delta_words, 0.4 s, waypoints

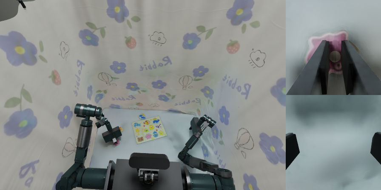R 448 1174 474, -6 100 -4, -4 -4 -100, 80. L -249 1230 408, 16 94 -30, -89 0 -46, 12. Camera 1251, 0 79 62, 100 0 0

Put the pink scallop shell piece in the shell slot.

R left 1 up 2 away 1 tipaway 0 close 1 L up 7 tipaway 0 close 12
